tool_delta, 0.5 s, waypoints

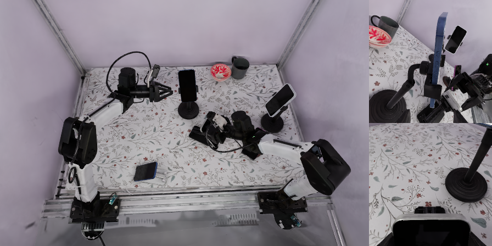R 111 859 423, -76 50 42, 48 0 88, 70. L -62 754 548, 97 17 15, 23 -57 -79, 47. Camera 971, 0 89 46, 100 -1 0

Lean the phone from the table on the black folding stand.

R500498500501502498459 L500500500500500500501
